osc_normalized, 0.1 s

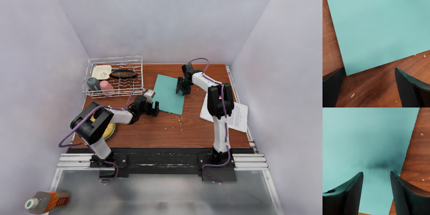R 466 -129 30, 33 19 -92, -11 -97 -24, 45. L 335 64 33, 66 -48 -58, -45 -87 21, 84. Camera -110 11 854, 48 0 -88, 0 -100 0

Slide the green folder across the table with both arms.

[0.008, 0.005, 0.028, 0.000, 0.000, 0.000, -0.04, 0.022, 0.031, 0.039, 0.022, -0.023, -0.046, -0.45]
